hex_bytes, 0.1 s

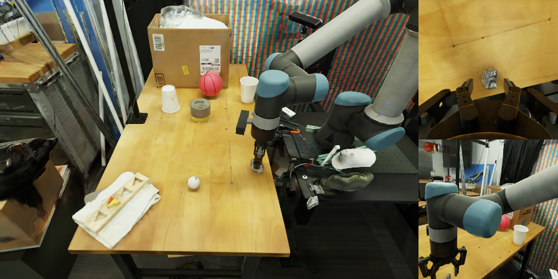R 163 566 541, 0 100 1, 27 -1 96, 56. Camera 627, 0 66 75, 100 0 0

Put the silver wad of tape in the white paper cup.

7FC80282B8088037F8580
